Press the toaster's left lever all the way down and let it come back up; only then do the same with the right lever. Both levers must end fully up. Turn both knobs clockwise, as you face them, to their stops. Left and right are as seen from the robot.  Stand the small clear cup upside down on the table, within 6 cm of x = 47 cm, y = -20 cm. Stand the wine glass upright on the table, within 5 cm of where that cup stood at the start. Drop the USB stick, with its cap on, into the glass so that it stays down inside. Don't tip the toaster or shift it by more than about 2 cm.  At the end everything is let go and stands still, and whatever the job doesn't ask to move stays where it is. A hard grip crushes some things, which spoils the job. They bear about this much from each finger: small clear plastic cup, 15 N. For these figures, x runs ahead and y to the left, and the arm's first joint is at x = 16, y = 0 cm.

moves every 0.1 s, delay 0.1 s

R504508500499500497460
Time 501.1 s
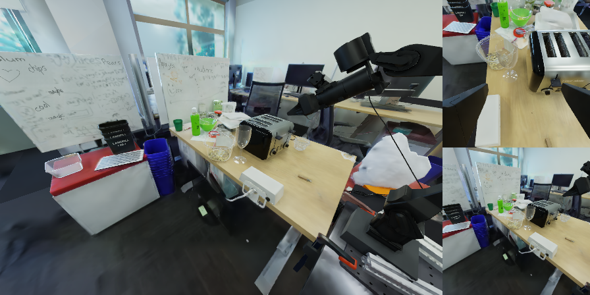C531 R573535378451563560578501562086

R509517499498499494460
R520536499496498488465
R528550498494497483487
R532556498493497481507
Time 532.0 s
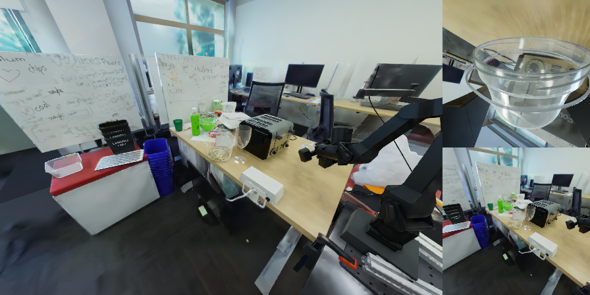C531 R621593408494544590406527481074

R500529499498509520500
R500521497499505510500
R500514494500502505500
R501509490
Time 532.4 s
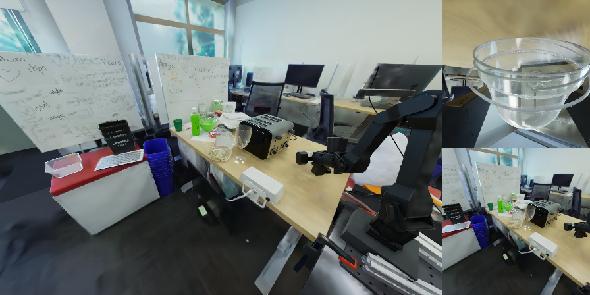C531 R621602407494543590400503492074

R501508487
R501511485
R501513486
R501512489
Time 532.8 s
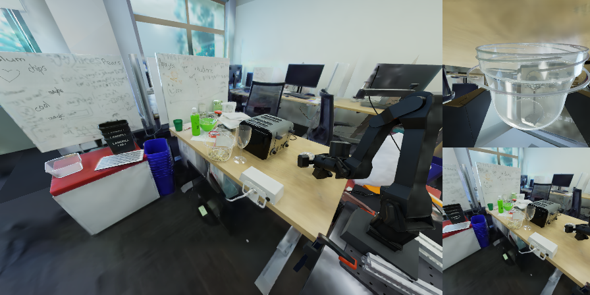C531 R622603403494541591400503492074

R500510492
R500506496498500500514
R500502498499500500512
R500502499499500500507
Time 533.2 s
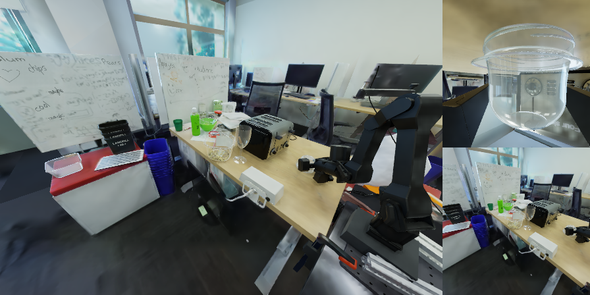C531 R622607400494545589400503492088

hold
hold
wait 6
R500492497500499498500
R500484494500498497500
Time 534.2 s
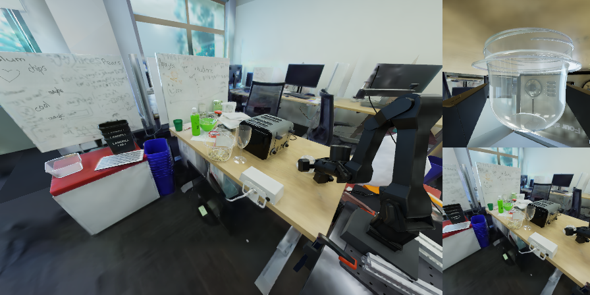C531 R622606400494544590400503492085

R500471489500497494500
R500463487501496492500
R485469488503488481495
R471477492504480471495
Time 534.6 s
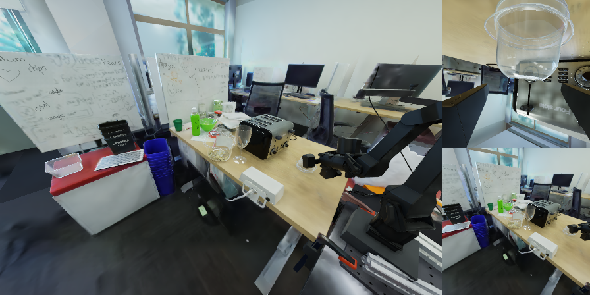C531 R621595396493544590402514486084

R456487495507472460495
R450494498510468455495
R448496499513468455495
R451497499513471458495
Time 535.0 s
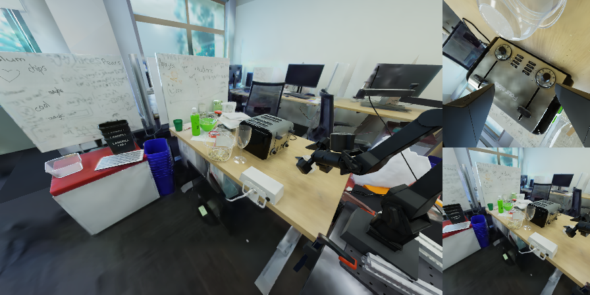C531 R603590394479541589436563456071

R450497498515472457495
R446497498518471455495
R446498498519472455495
R448497499520474457495
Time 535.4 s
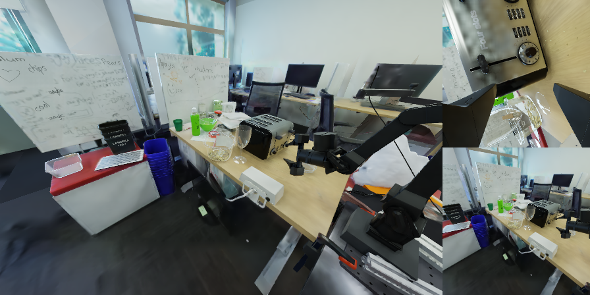C531 R582589393466538586505592461061

R447498499522476457495
R445498499524476455495
R443497499525476454495
R444498499526477454495
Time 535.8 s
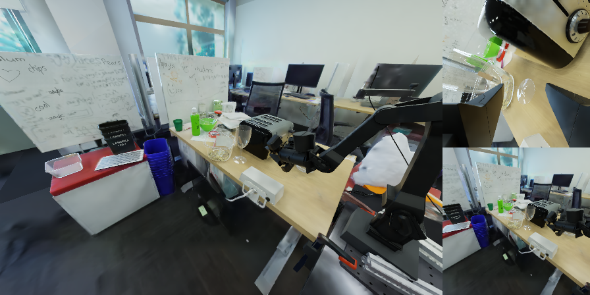C531 R560588392457535583566575503051

R453504502525481457495
R461509505524484458495
R477512508518490467495
R488513508514494475495
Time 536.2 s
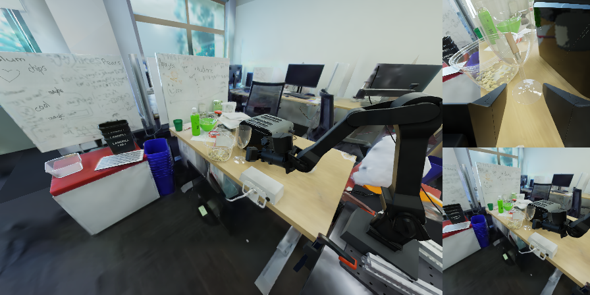C531 R541591393454534582589513544035

R497509505507497487500
R500503502502499496495
hold
hold
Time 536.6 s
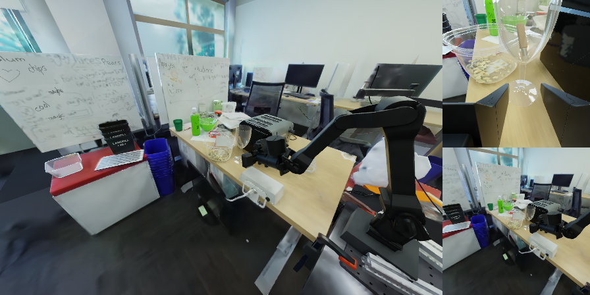C531 R541594394456534583588501547033

hold
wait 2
R498502505
R495504509500501500500
R490506519500502500500
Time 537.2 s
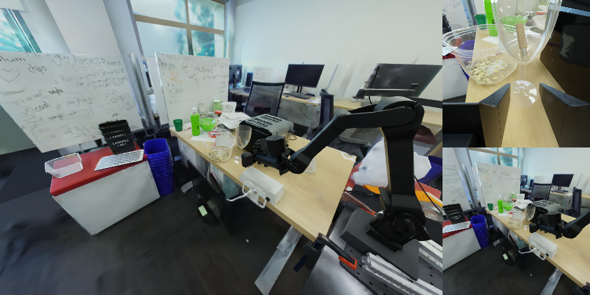C531 R540594396456534583589502546033

R488509526
R488509527500502500500
R489509524
R489507519
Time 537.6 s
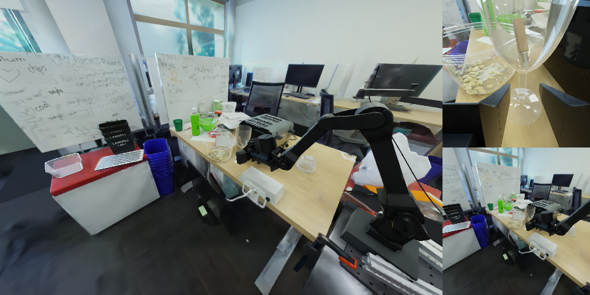C531 R535598406458534584590502544033

R491507516
R494505512
R496503508
R498501504500501500492
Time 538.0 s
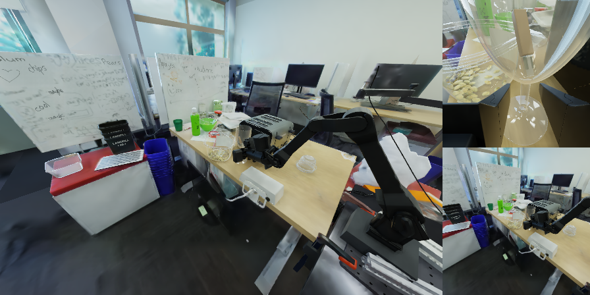C531 R533600411458534584590502544033

R499500502500501500492
R499501501500500500485
R500501500500500500487
R500501500500500500489
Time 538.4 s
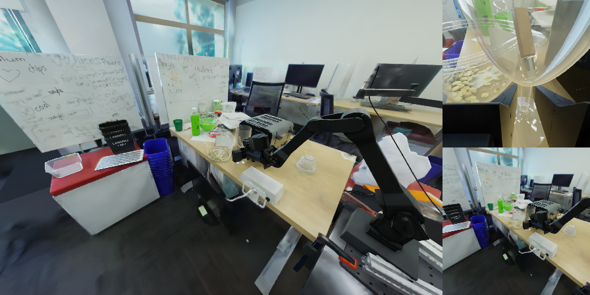C531 R532601412459534585590501543014

R500500500500500500493
R500500500500500500495
R501493499500500500495
R502486498
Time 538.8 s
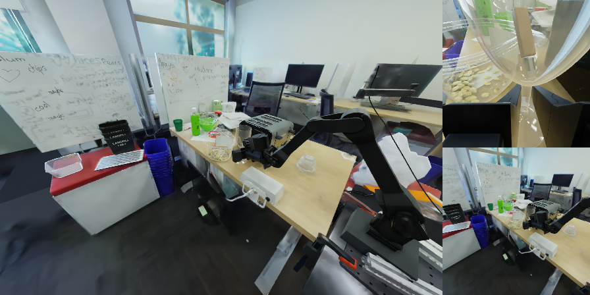C531 R532601411459534584590501543010

R511476490
R519469481501498500491
R531470469
R538473462500497500491
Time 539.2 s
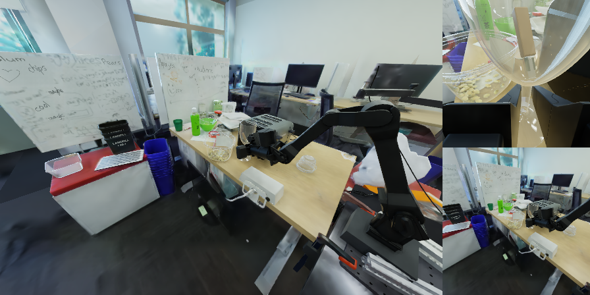C531 R538591406458534584590501544010

R543475460500497501491
R543475459501496501491
R548480472501499500491
R553485485500502500491
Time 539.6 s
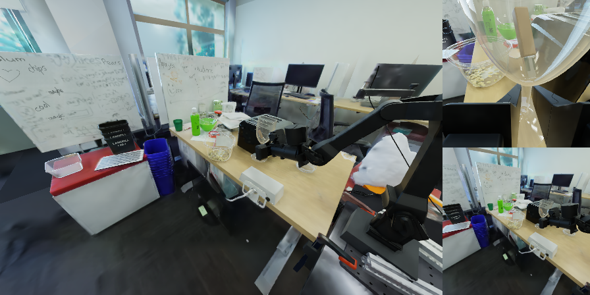C531 R558580390454534582588501548010

R559491501500505500491
R561495510501507500491
R560497522501510500492
R557497529500513500492
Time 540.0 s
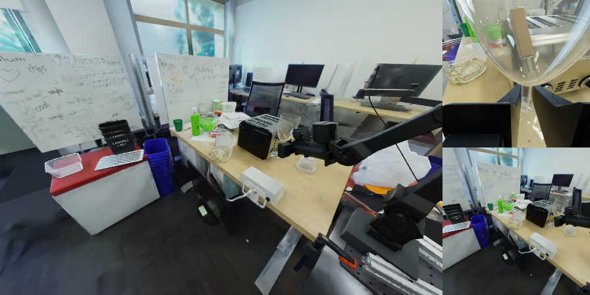C531 R579577392462534586591501540010

R557497537500514500491
R557498542501515500491
R556498543501514500492
R554497541501513500492
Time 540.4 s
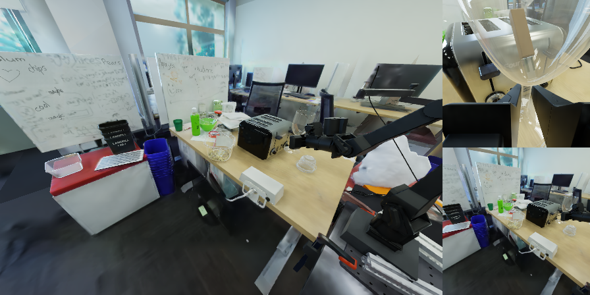C531 R605577410482534593598501518009

R552499541501511500492
R551502540500509499492
R544514541500502499492
R537525542500495499492
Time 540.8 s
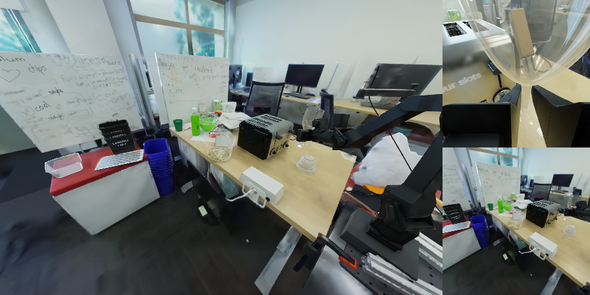C531 R623579424493534594600501507009

R529533540500491500492
R525534539501491500491
R517529535501495500491
R511523531
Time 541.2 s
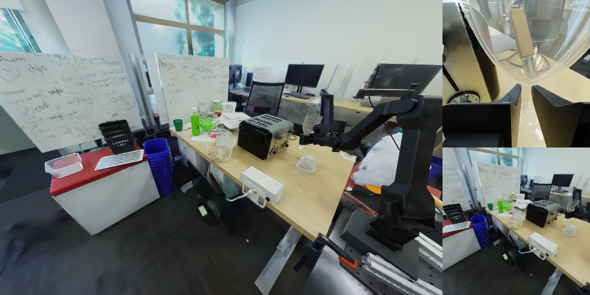C531 R635592440484534593599502516009

R504517521
R502515512
R501510505
R500505503
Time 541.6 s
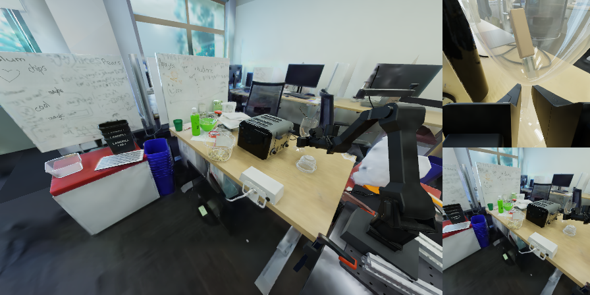C531 R637600447483534592599502517009

R500502501501500499533
R500501500500500500533
R500502500500500500529
R500501500500500500507
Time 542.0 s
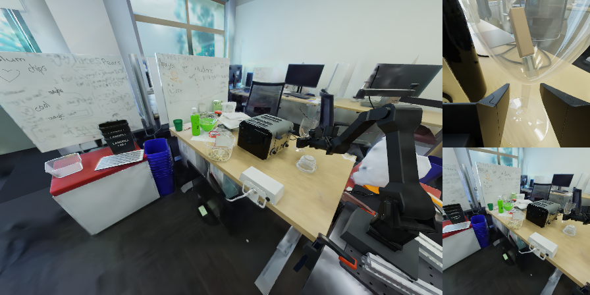C531 R637601447483534593599501517045

hold
hold
hold
hold
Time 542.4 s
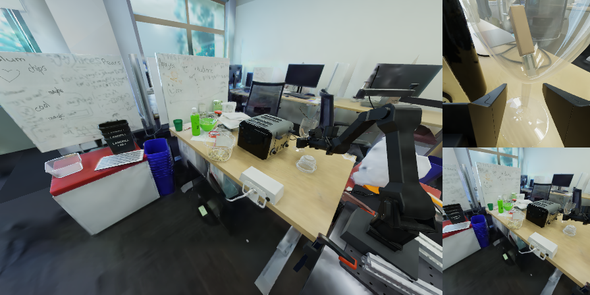C531 R637601447483534593599501517041

R501497494
R502495487
R504489474
R505485465
R505487470
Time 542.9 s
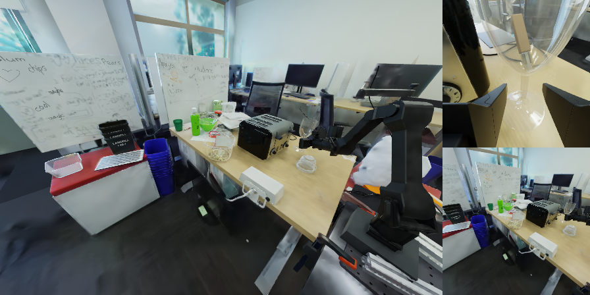C531 R638598440484534593599502517041

R503491479
R501495491
R500499497
hold
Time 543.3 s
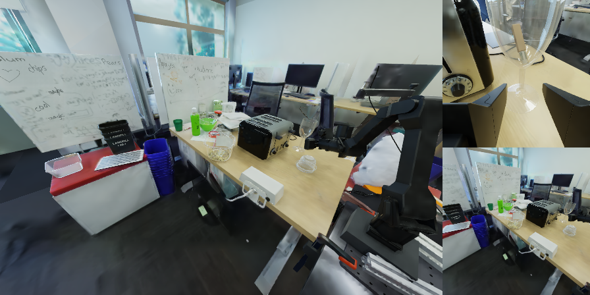C531 R640595433484534593599502517041

hold
hold
hold
hold
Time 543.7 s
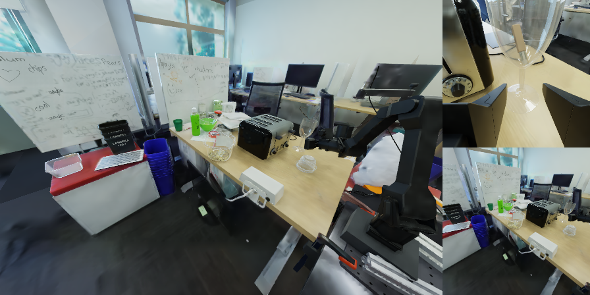C531 R639595433484534593599502517041

hold
hold
hold
hold
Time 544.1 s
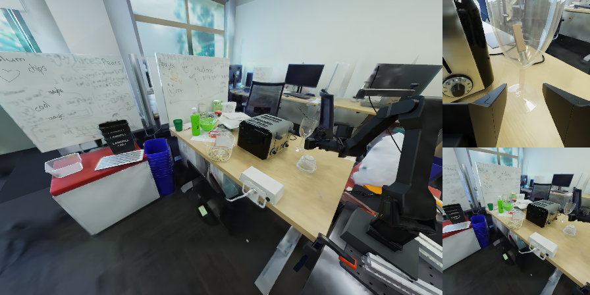C531 R639595433484534593599502517041

hold
hold
hold
hold
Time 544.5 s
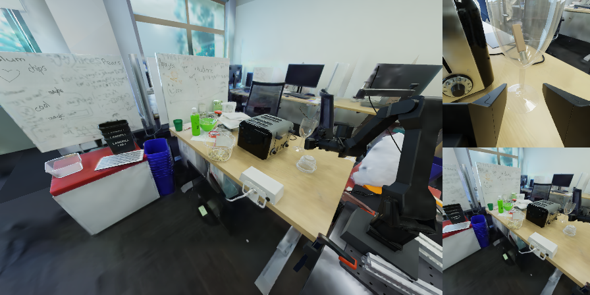C531 R639595433484534593599502517041

done
